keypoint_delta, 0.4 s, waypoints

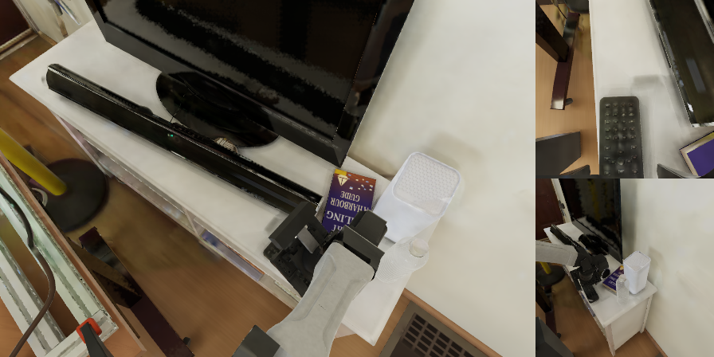R 92 722 168, -41 83 37, 66 0 75, 73. Camera 777, 2 89 46, 100 -2 0

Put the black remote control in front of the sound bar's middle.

R490541509494495494489497498
